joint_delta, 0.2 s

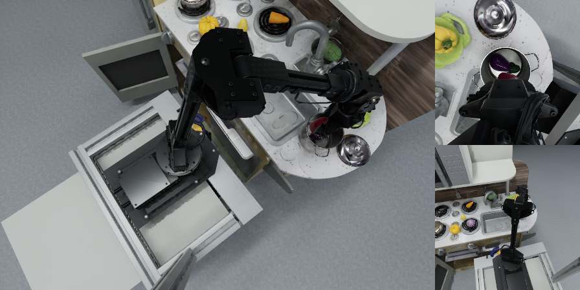R joints -26 16 11 2 64 41, 314 -137 166, -1 2 -100, -91 -40 0, 34. Camera -4 -153 675, 16 22 -96, 81 -58 0

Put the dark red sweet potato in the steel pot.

R500519515499461501466
